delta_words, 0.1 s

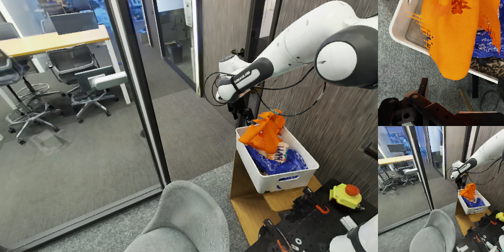R 223 627 727, 27 96 -6, 51 -20 -84, 85. Camera 933, -6 65 76, 100 8 0

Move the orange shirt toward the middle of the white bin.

R left 6 down 49 near 4 tipright 2 open 1
